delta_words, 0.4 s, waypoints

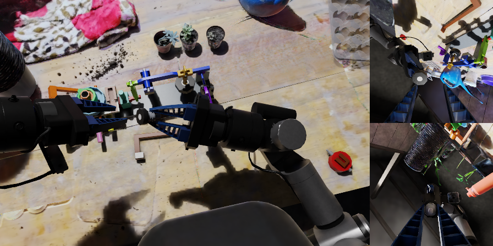R -63 598 208, -97 -22 12, -23 67 -70, 22. L -137 570 204, 76 59 26, -58 46 67, 46. Camera 841, 0 95 31, 100 0 0

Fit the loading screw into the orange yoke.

R tipaway 0 close 22 L right 14 up 12 near 12 tipnear 1 tipright 4 close 1
